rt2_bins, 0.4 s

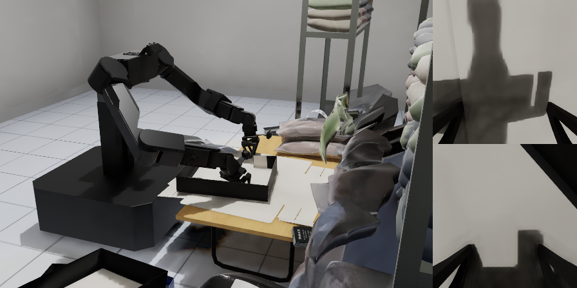R 519 -78 16, 27 50 -82, 88 -48 0, 79. L 472 239 24, 16 -18 -97, 13 -97 20, 99. Camera 1005 -1658 793, -33 88 -34, 94 35 0

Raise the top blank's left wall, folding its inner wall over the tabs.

0 128 128 128 128 128 128 50 130 125 132 129 126 129 0
